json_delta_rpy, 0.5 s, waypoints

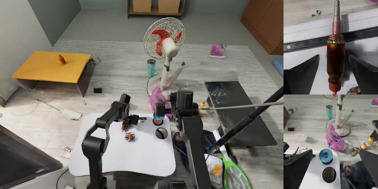R 351 -173 290, 78 2 -63, 2 -100 -1, 86. L 405 89 26, 22 -3 -98, -19 -98 -1, 54. Camera -61 -15 878, 63 -1 -77, 1 -100 1

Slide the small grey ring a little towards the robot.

{"right": {"position": {"x": 0.0, "y": 0.0, "z": 0.3}}, "left": {"position": {"x": 0.8, "y": 0.1, "z": 35.5}, "rotation": {"roll": -0.2, "pitch": -0.2, "yaw": -0.1}}}
